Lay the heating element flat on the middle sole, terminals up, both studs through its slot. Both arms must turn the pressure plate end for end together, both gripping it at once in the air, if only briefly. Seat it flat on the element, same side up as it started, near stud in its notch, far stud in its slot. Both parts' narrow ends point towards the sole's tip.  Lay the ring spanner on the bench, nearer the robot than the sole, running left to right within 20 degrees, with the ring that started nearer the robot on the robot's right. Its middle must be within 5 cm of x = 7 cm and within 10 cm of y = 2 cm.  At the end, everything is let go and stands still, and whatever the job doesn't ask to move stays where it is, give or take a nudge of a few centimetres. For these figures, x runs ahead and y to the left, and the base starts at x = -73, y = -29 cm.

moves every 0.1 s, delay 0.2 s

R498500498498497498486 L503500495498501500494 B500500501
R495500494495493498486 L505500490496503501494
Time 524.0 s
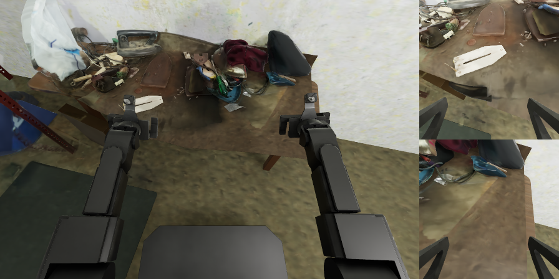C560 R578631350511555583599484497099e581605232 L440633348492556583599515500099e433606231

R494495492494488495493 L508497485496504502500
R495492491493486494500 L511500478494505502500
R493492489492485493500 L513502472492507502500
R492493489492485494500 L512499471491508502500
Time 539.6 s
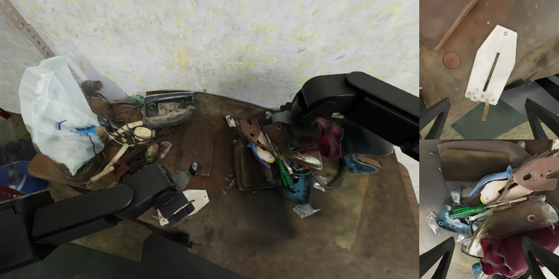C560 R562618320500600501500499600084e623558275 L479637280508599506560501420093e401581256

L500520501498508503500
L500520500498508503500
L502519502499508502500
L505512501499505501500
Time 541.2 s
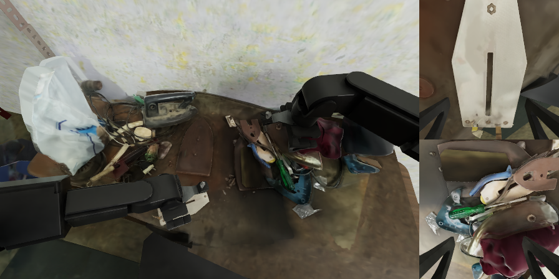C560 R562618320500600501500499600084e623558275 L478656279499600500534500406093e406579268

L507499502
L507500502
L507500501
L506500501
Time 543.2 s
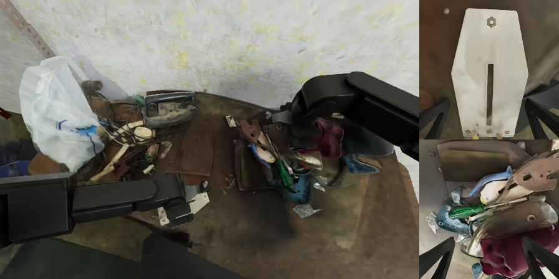C560 R562618320500600501500499600084e622558275 L480658280501600500533500406092e408579270

L500506497499500500495
L500506497499500500495
L500506497499500500495
L501506496499500500495
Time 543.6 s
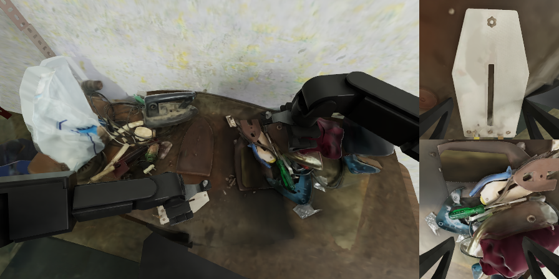C560 R562618320500600501500499600084e623558275 L480658281501600501533500406084e408579270

L501506495499500500495
L501505494499500500495
L501506493499500500495
L501505493499500500495
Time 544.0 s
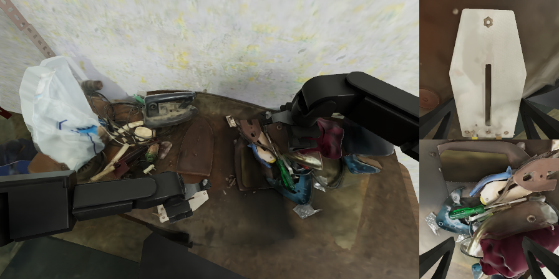C560 R562618320500600501500499600084e623558275 L480658282501600501533501406079e408579270

L501504493499501500508
L501502493
L501500493
L501497494
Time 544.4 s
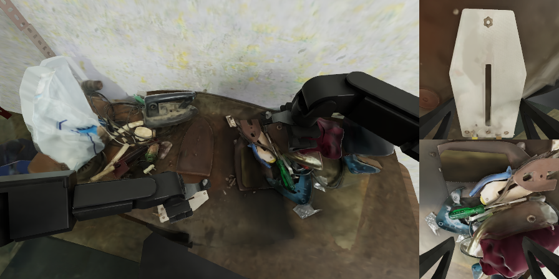C560 R562618320500600501500499600084e623558275 L480658282501600501533501406079e408579270

L501493496499499500500
L502489497499497499500
L503483502500494499500
L502479507500491499500e496494503
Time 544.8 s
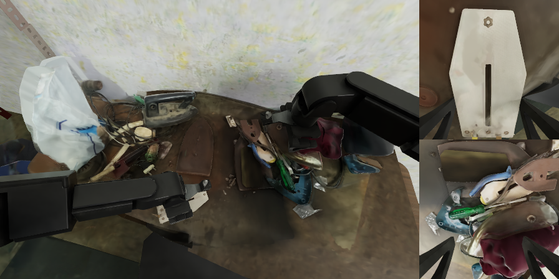C560 R562618320500600501500499600084e623558275 L480657281500600500533500406079e408579271

L504477513500488498500e497493505
L502476520502488500500
L504483525501485499500
L505489529501483498500
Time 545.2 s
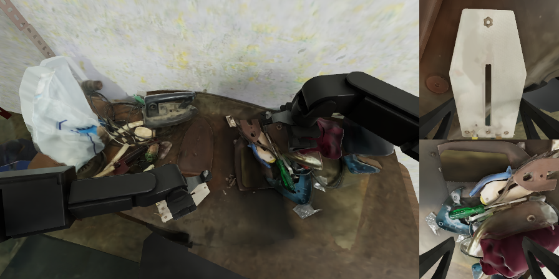C560 R562618320500600501500499600084e623558275 L481650284500600498547499412079e408578272

L508494535502482499500
L507497537501482500500e515499516
L506499538501481500500e515497518
L503499540503482501500
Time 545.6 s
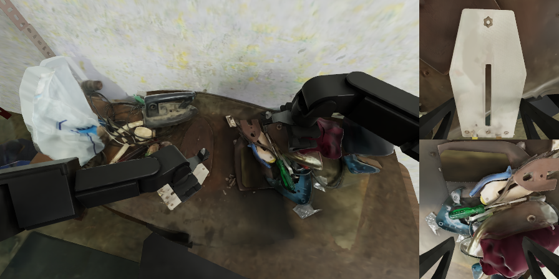C560 R562618320500600501500499600084e623558275 L483646294502600498567498426079e410578274

L504502534500482501500
L505501535500481500500
L506498539501481500500
L505498538501481500500e519496517
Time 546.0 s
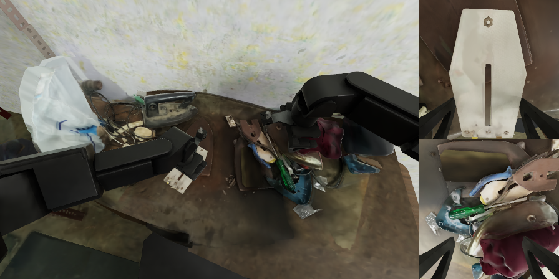C560 R562618320500600501500499600084e623558275 L485646308501600499584499446079e417578280

L502500523501488500500e511493515
L499500522502491502500
L500504518499489501500
L504504517499490500500
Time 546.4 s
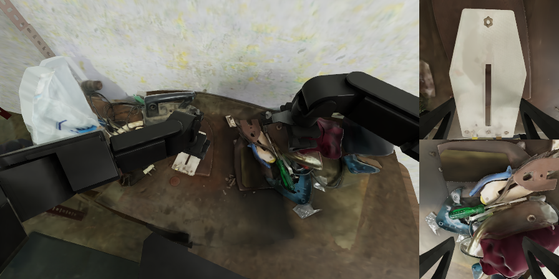C560 R562618320500600501500499600084e623558275 L488645321501600501594499466079e424577285

L504502517501491500500
L503504515501492500500e510497508
L503506511500494500500e510497508
L500502510501497501500
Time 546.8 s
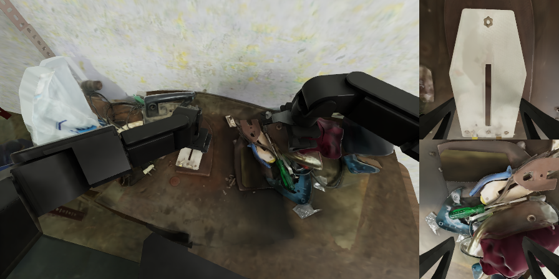C560 R562618320500600501500499600084e623558275 L489647325500600500597500476079e428578287

L500504505
L501506503500497500500
L503507503500497500500
L505507502500497500500
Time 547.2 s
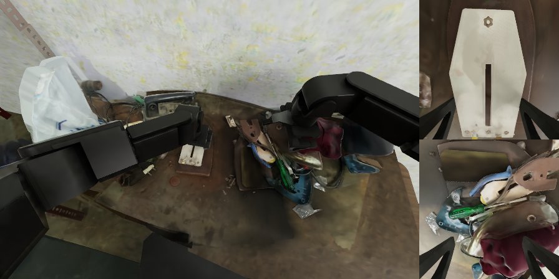C560 R562618320500600501500499600084e622558275 L490649329501600500598499482079e431577289

L504508502499496500500
L501506500
L499504499e500499501
L498502498e498499501
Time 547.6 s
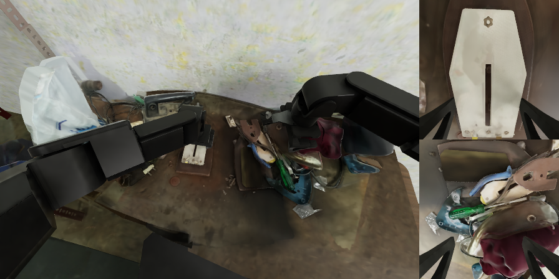C560 R562618320500600501500499600084e622558275 L492651331500600500599500485079e434577289

L496501501
L496500503
L496500502
L496500502
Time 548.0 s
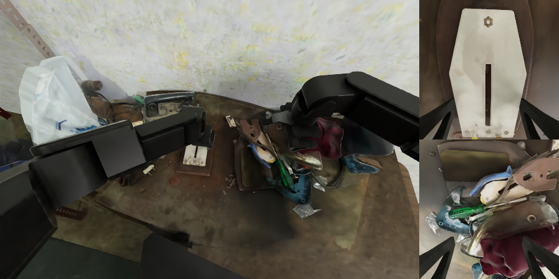C560 R562618320500600501500499600084e622558275 L493651330501600499599498487079e435577290

L497500502
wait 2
L499502502
L499503503501500500500
L498505503501499501500
L498506501
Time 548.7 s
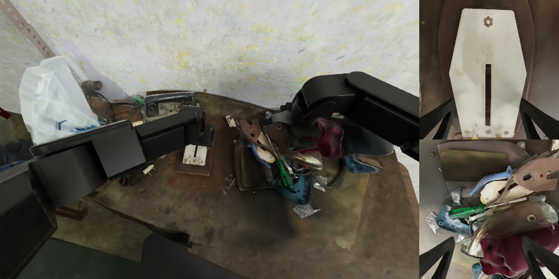C560 R562618320500600501500499600084e622558275 L492651330501600500599499487079e435577290

L498506500
L501506499
L502507498
L504508496
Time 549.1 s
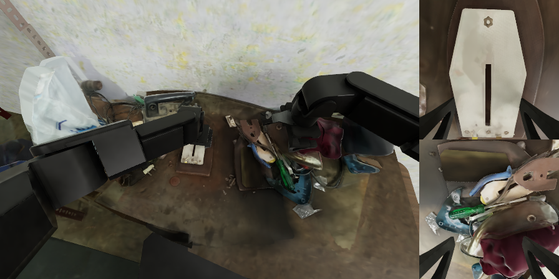C560 R562618320500600501500499600084e622558275 L490653332499600501599501488079e435577290

L505508495
L505510495
L503510495
L502509494
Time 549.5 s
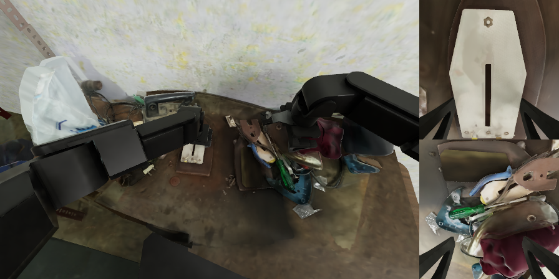C560 R562618320500600501500499600084e622558275 L490653333499600502599501488079e436577290

L501508493
L501508493
L501508493
L501508493
L501508493
L501508492
L501507492
L501507492
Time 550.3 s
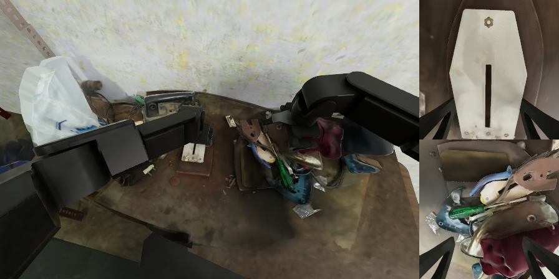C560 R562618320500600501500499600084e622558275 L491654334500600503599501488079e436578290

L501507492
L501507493
L501507493
L501506493
L501506492
L501506492
L501503492
L501501492
L502495493500500501500
L502489492
L504487495502502501500
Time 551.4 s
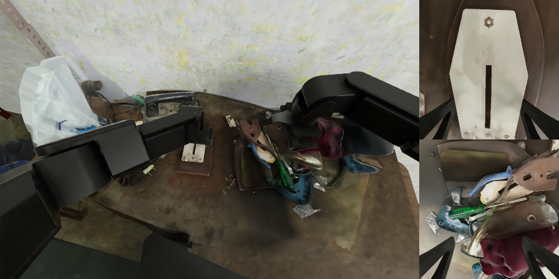C560 R562618320500600501500499600084e622558275 L491654333499600502599501489079e437578290

L504486500504502502500
L501493503503502502500
L501498505
L499501504
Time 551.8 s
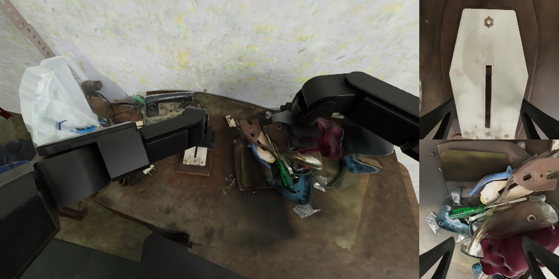C560 R562618320500600501500499600084e623558275 L492652330497600502599504489079e437578290

L498500505
L499498504
L500497503
L501496502
